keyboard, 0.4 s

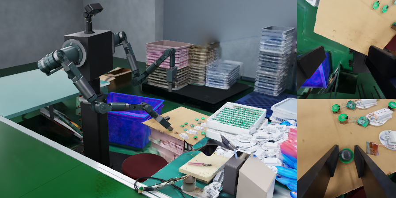R 148 923 1947, 64 70 31, 43 0 -90, 27. L 176 730 2233, 1 100 -2, -33 -2 -94, 80. Camera 801, 0 34 94, 100 0 0

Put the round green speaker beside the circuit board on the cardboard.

R> k1 z11
